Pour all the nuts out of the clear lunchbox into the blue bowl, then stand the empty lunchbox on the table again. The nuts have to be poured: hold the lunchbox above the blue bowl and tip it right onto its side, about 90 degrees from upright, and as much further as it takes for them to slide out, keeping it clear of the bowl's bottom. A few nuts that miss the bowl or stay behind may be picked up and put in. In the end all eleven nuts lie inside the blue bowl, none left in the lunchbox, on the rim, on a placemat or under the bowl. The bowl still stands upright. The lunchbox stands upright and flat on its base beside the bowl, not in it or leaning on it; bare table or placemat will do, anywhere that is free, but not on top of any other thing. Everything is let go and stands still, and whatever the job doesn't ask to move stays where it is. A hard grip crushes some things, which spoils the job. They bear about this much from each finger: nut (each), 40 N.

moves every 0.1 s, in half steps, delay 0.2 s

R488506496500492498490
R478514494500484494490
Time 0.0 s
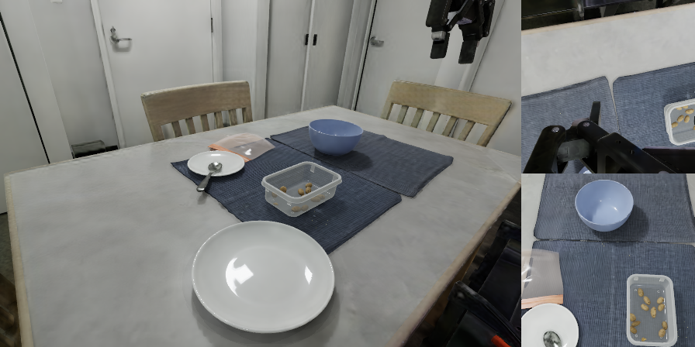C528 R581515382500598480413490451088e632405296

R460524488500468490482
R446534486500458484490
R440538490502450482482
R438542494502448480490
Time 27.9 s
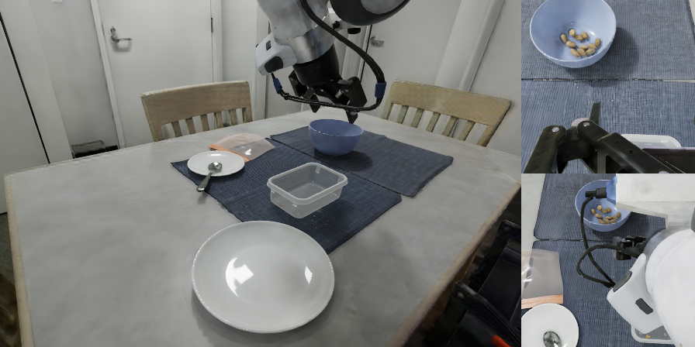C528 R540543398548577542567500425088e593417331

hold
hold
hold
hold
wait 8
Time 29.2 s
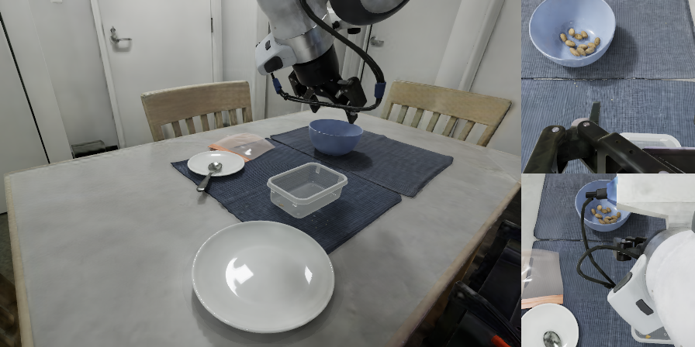C528 R540543397548577542566500425088e593417330

done
